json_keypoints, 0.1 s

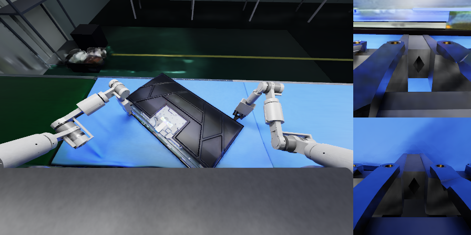R 588 -464 21, 1 0 -100, -61 -79 0, 0. L 629 382 20, 7 11 -99, -68 -73 -13, 0. Base. Camera 108 -1 841, 51 0 -86, 0 -100 0
{"right": {"points": [587.0, -463.5, 140.6, 594.4, -455.9, 20.7, 582.2, -471.8, 20.6]}, "left": {"points": [621.1, 369.2, 138.9, 622.7, 375.0, 18.6, 636.2, 389.5, 21.2]}, "base": [0.0, 0.0, 0.000]}

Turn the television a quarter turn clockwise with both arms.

{"right": {"points": [580.8, -462.5, 139.5, 587.3, -454.8, 19.5, 575.0, -470.6, 19.5]}, "left": {"points": [628.7, 367.7, 139.1, 630.7, 373.9, 18.9, 644.4, 388.3, 21.5]}}
